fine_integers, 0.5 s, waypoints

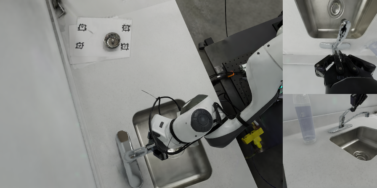R 695 109 152, 42 -4 -91, 5 100 -2, 12. Camera 762 191 1193, -11 -27 -96, -93 38 0
69538,10865,15215,683,27094,-368,1245

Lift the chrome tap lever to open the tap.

75242,11053,17711,570,28941,-64,1180
